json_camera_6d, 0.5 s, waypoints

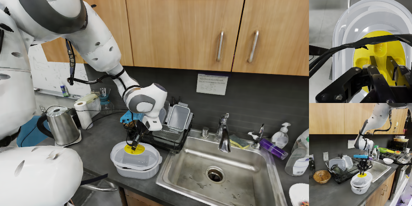R -101 222 769, -37 85 38, 22 -32 92, 24. Camera 697, -6 -88 -47
{"arm": {"position": [-0.101, 0.222, 0.769], "rotation": [-0.901, -0.429, 0.068, 0.220, -0.316, 0.923], "gripper": 0.024}}

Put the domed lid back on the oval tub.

{"arm": {"position": [-0.095, 0.220, 0.779], "rotation": [-0.909, -0.411, 0.074, 0.223, -0.327, 0.918], "gripper": 0.001}}
